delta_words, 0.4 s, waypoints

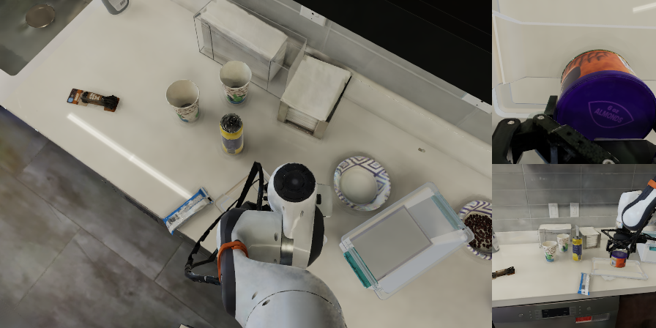R 105 911 189, 7 100 6, -65 0 76, 88. Camera 959, 0 94 33, 100 -1 0

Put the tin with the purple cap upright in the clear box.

R left 1 down 8 near 1 tipnear 6 tipleft 7 open 1
